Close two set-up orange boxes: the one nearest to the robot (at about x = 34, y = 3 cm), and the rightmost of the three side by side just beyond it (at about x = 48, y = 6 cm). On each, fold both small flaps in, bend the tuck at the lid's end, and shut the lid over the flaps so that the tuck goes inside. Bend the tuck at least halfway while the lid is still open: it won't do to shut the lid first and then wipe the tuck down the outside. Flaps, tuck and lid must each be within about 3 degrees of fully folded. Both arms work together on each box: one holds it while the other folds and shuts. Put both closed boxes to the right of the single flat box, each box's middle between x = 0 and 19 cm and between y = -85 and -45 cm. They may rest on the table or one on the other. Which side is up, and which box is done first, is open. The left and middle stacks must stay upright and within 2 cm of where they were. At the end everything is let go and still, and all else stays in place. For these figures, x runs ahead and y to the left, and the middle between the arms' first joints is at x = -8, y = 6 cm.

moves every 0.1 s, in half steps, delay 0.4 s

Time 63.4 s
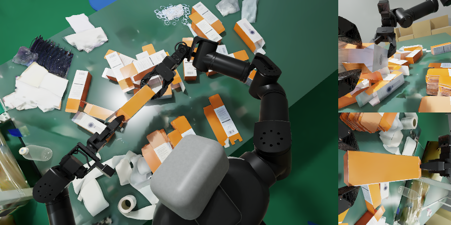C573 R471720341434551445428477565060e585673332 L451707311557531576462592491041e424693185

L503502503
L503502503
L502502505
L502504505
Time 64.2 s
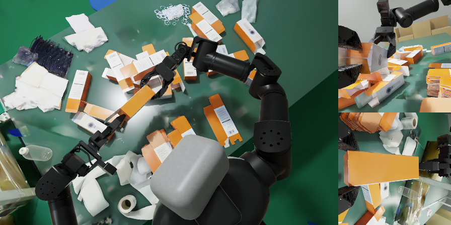C573 R471720341434551445428477565060e585673332 L452708313557531576462592491025e424694187

R500500496 L506502507
R498498495 L507502505
R499498493 L506502502
R497498492 L506502502
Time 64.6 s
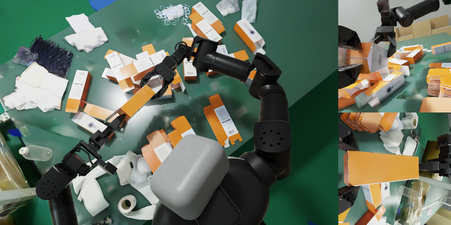C573 R471721341434551445428477565060e586673332 L452709314557531576462592491025e424695187

R497498492 L506502502
R497498492 L506500501
R497498492 L504500500
R497498492 L504500500
R497498492 L504500500
R497498492 L504500500
R497498492 L497498492
R497498492 L490494483
R497498492 L483492478
L480492476
R503504503 L482492477
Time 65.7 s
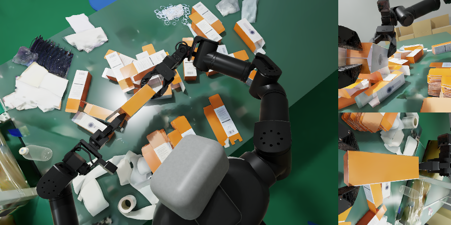C573 R472721342434552445428477566060e586673332 L452709314556531577462592490025e424695187

R503504503 L483492480
R503502503 L483492478495498496500
L482492477492496492500
L477496477491496492500
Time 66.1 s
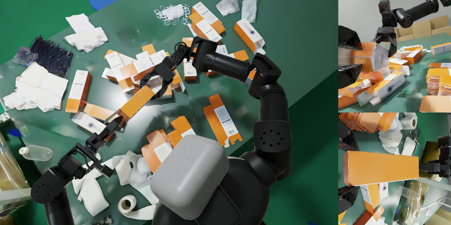C573 R471720340434551444427477565060e585673332 L449707310557531576462592491025e423692184

L479496478491496490500
L477498477491496490500
L479500478491496492500
L476498485489498491500
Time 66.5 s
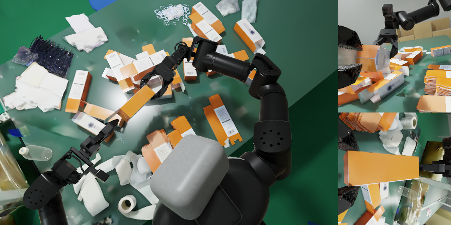C573 R471720340434551445428477565060e585673332 L446704306557531576466593487025e421690181

L473496493488500488500
L468494497486500487500
L468494499486500487500
L473496508487502490500
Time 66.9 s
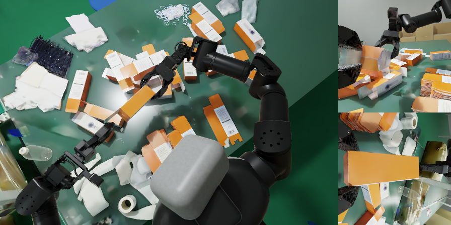C573 R471720341434551445428477565060e585673332 L442703302558531576474595481025e419686178

L476498516487506490500
L480494522487506490500
L480496522489504491500
L487498516492504494500
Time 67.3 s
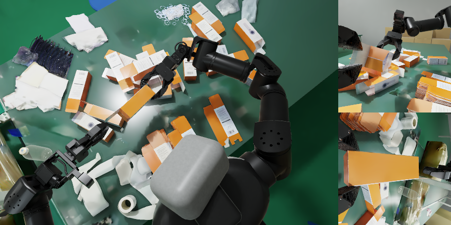C573 R471720341434551445428477565060e585673332 L437701302561532572482595473025e416682182

L492502509467488471500
L497500503445474446500
L507514490434472440500
L511518489433472439500
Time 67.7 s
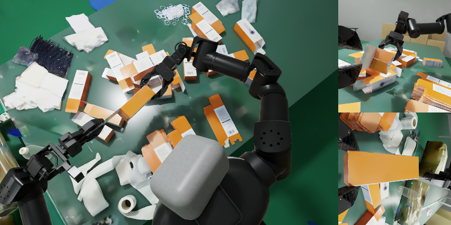C573 R471720341434551445428477565060e585673332 L433700305566533567488593466025e413680190

L511514489433472437500
L510508491435470438500
L514512497457482462489
L518510503482494486489
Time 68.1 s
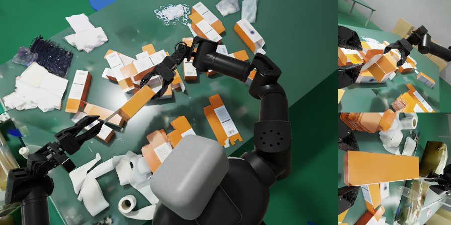C573 R471720341434551445428477565060e585673332 L431699307566533568529571436025e411675185

L517504511491496490492
L515504511493496491500
L513504510492496492500
L511504509492498494500
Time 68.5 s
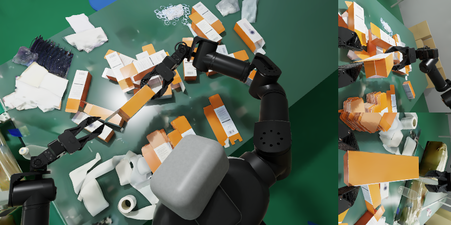C573 R471720341434551445428477565060e585673332 L433701307566534566559530425020e410670180

L510502507495498496500
L507500503499500497485
L506502502501500498485
L501504503506486501491
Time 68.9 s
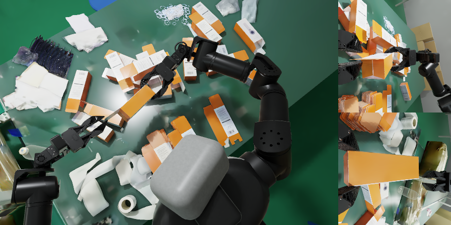C573 R471720341434551445428477565060e585673332 L435702309566534566563522426015e410671181

L498502506512470503500
R500500496 L499502502512466503500
R498500495 L497500501512466503500
R500500496 L499500502514466504499
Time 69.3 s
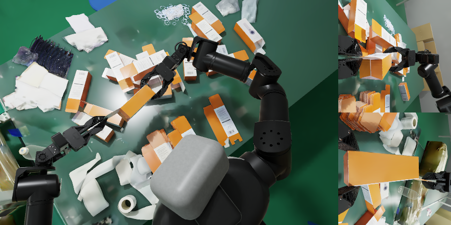C573 R471720341434551445428477565060e586673332 L436702310565533568565521427001e410671181

R500500496 L500500500514466504499
R500500496 L500502500514466502499
L502502501514466502499
L504504502514466502499
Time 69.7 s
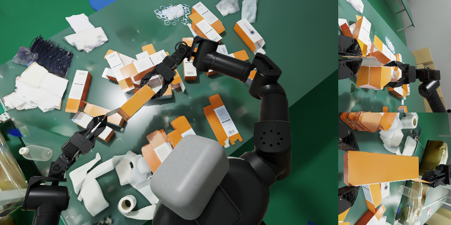C573 R471720341434551445428477566060e586673332 L435702312546527585580529447002e411667172

L506506502512468503499
L506506501506482501499
L506504501506482501499
R498498504 L504502502512474503500
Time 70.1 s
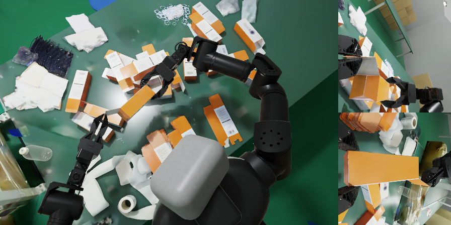C573 R471720340434551445428477565060e586673332 L434701313522518596590536473002e413666168

L506504501509480499500
L508504501509480499500
L506502502511472500500
L508504501507480499500
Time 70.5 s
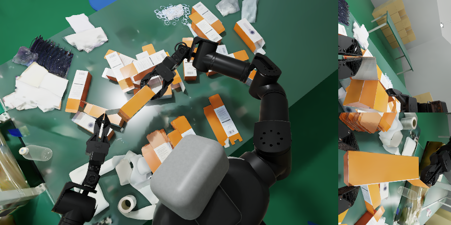C573 R471720340434551444427477565060e586673332 L433701313504511599592539492001e415670167

L508504501509480499500
L506502502512472503500e539568516
L508506501509480499500
L508506501509480499500
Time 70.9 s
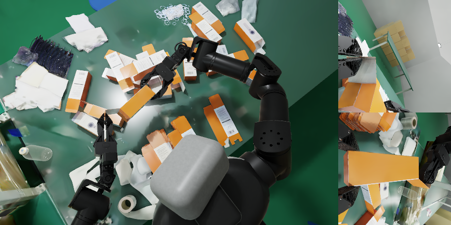C573 R471721340434551445427477565060e586673332 L433701314487504599591540511001e418678169

L504502502513472501500
R500500496 L506506501507480499500
R501500494 L506508502
R499498491 L504504502
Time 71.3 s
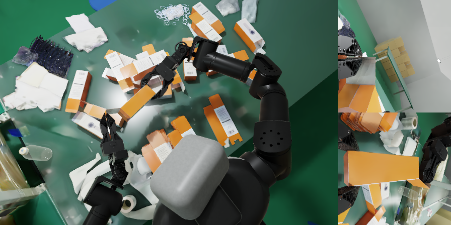C573 R471721341434551445428477565060e586673332 L433701314471496596587540528001e424688172

R498498490 L504504502
R498498490 L504504500
R498498490 L503504499
R498498490 L503504499
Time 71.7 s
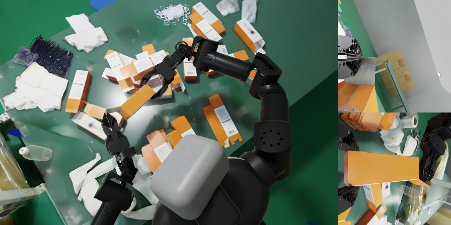C573 R472721342434552446428477566060e586673332 L434701314461492592583539539001e428695175

R498498490 L502504501
R498498490 L503504497492516499540
R498498490 L503502493486532496540
R494494493 L498496490486538498540
L489492491485536500536
R500500504 L487494501485536500524
R500502504 L485494511487536501515
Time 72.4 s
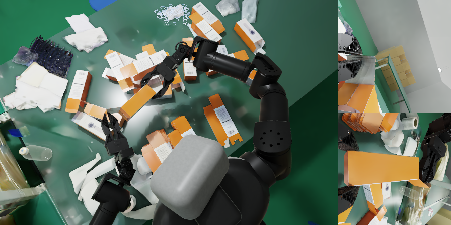C573 R472721341434552445427477565060e586673332 L435702314468496595587538531017e426691173

R501500503 L485496515485534500505
L485498515485534500500
L492496518487534499500
L494500519487534499500
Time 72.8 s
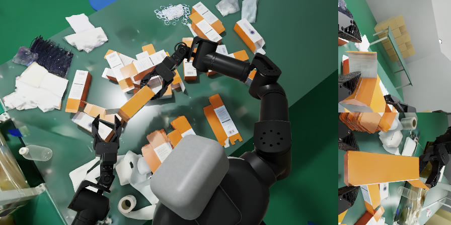C573 R471720340434551444427477565060e585673332 L436702314496507600593537501059e417676168

L504500521486534498500
L505502524486534498500
L514502519488534497500
L519508512486534496500
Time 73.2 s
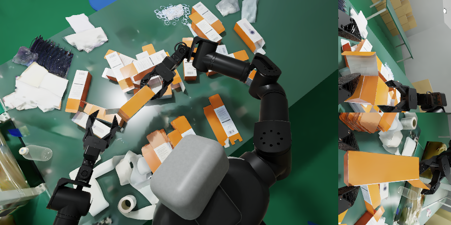C573 R471720340434551444427477565060e585673332 L436703317523518596590534472062e414672171

L510506507490520498500
L504500495496512500500
L509504478494514499500
L509506473492518499500
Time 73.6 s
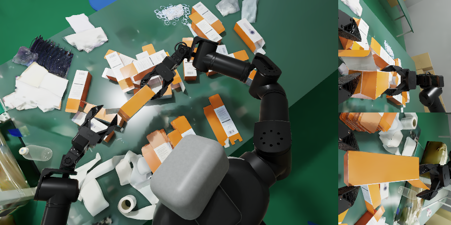C573 R471720340434551445428477565060e586673332 L439704319547527584579528446062e413675178

L507504473492518499500
L504502484496510498500
L507502483
L510504476498502499500
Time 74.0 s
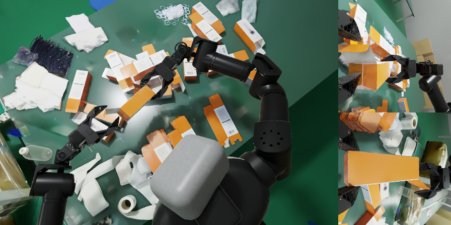C573 R471720340434551445428477565060e586673332 L442705317557531576572525435062e412675182

L513506471496504500500
L513504471
L509504478
L513508484500496500500
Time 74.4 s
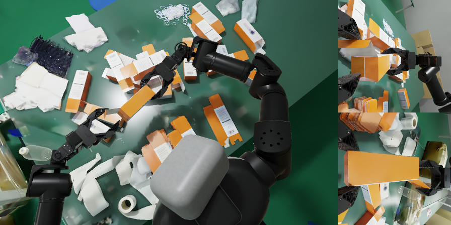C573 R471720340434551445428477565060e586673332 L443705313562532571568523430062e412674181

L521508487504492500500
L529512482504490500500
L528514479502490501500
L520512484
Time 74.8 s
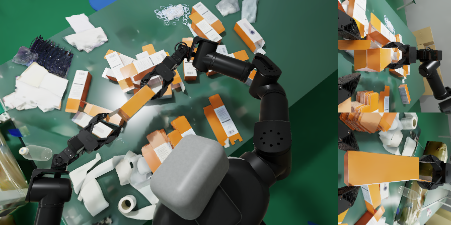C573 R471720340434551445428477565060e586673332 L445706309563533570567522429062e411672177

L522512490
L524512495
L533516494
L526514496e508516497
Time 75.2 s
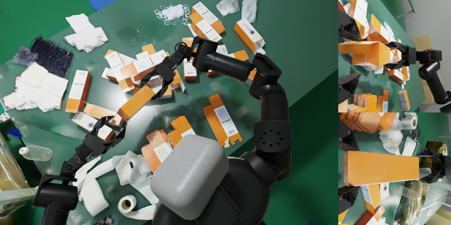C573 R471720340434551445428477565060e586673332 L449707307558531575572524435062e412669173

L526512500
L525510506
L522508509
L520510509
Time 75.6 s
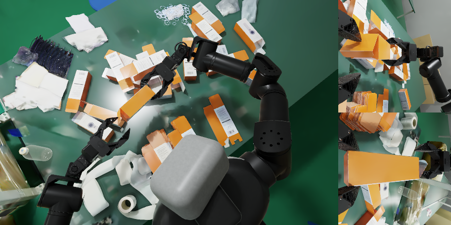C573 R471720340434551445428477565060e586673332 L454709306557532576572525435062e413670172

L513506510
L511504509
L509502508
R497500497 L512502507
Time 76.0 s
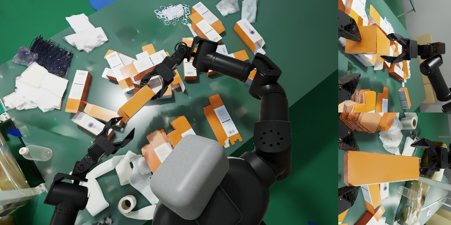C573 R471720340434551445428477565060e586673332 L458711307558532575572524435062e414674173

R496498494 L511500505
R495498491 L510498502
R495496491 L493462475
R496496490 L477428451
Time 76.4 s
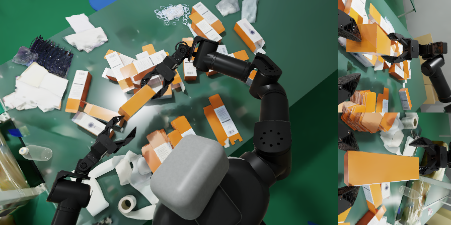C573 R472721341434552445428477566060e586672332 L459712309557532576572524435063e414675174

R497498492 L459412439
L458418436
L475454461
L491490485
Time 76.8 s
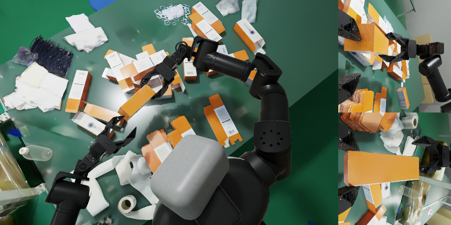C573 R472721341434551445428477565060e586673332 L458707307558531575572523435063e413672173

L504504495
L503502497
L503502497
L501502498
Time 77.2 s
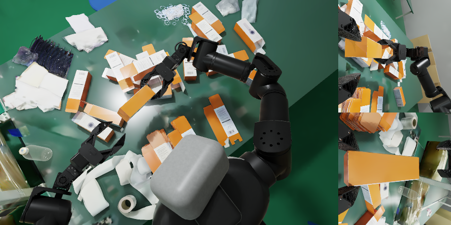C573 R471720340434551445428477565060e586673332 L452694298557531576572525435063e411654164

hold
hold
hold
R498500499e501502498
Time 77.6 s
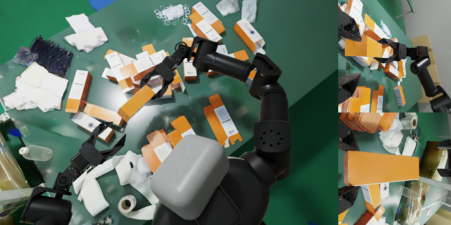C573 R471720340434551445428477565060e586673332 L452694297558531575572524435063e411654164

R495498496e499506497
R492494494498500504490e500512496
R489490491498500506490e499518491
R488490488498502506490e498524488
R486484487497502507490e500530485
R485482489496502509490e497534481
R487480495493504510490e497540477
R491480501493508510490e501544472
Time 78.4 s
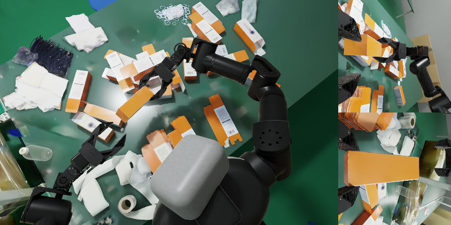C573 R470719339433549444428476565060e585676331 L452694297558531575572524435063e411654164

R498482510493512510490e506546466
R506484518492514509490e508548460
R517488527492518509490e512550455
R529494539492522508490e517550449
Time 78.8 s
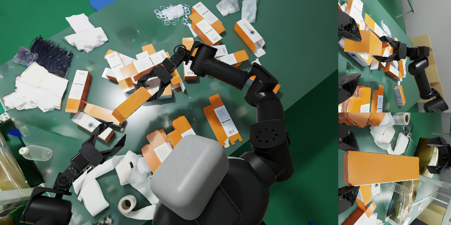C573 R467716337429543444431474567060e585682327 L452694297558531575572524435063e411654164

R544502549491526505490e520550443
R559510560490530504490e524548438
R578522566488534502490e529546432
R600536571488538497490e534542425
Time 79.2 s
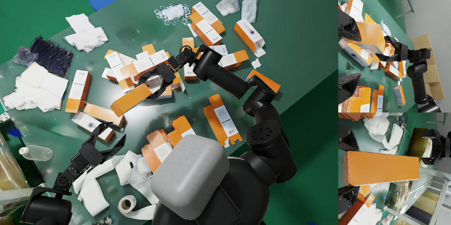C573 R468713341421536450440473575060e586692319 L452694297558531575572524435063e411654164

R622546571487542495490e536538420
R642556569486544492490e540532417
R661566562486546487490e540524415
R678572552485546483490e542518411
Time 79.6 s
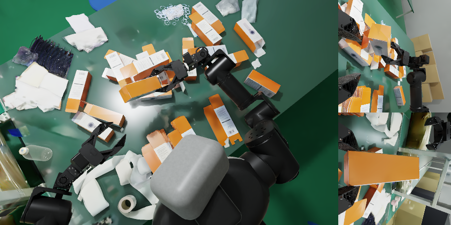C573 R481716352412532465457478588060e591701307 L452694297558531575572524435063e411654164

R695572537486546481490e542510411
R709572524485548479490e543504410
R717568505486548477490e543498410
R720558489487546475490e541490413
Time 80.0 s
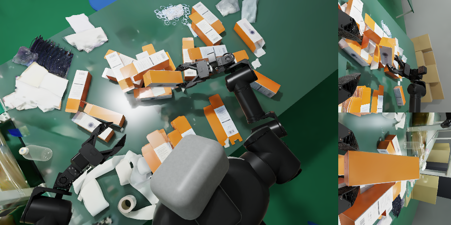C573 R509728365408537490484488598060e598707291 L452694297558531575572524435063e411654164

R717548475485542474490e537486418
R709538463487540475490e534482425
R695526455489538476490e530478430
R681516448489534476490e527478436
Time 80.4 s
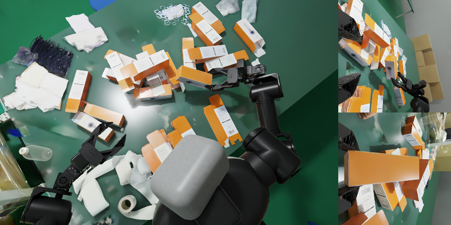C573 R550742368415550514515498599060e606708273 L452694297558531575572524435063e411654164

R658506450490528478490e523478447
R635498453493524482490e519480456
R607496458494520484490e514482462
R579494466495514487490e510486472
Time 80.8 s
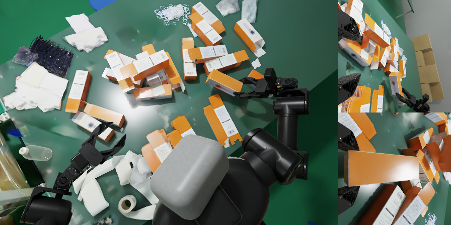C573 R589749361431566530541502591060e612705259 L452694297558531575572524435063e411654164

R545496480497508492490e506492485
R521498492e502496494
R505500498
hold
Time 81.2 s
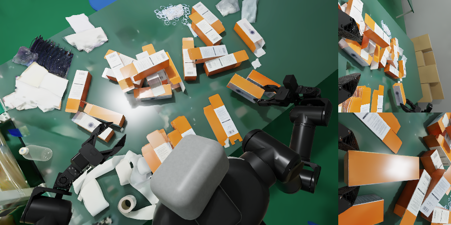C573 R614749352445575536555500584060e616701251 L452694297558531575572524435063e411654164

hold
hold
hold
hold
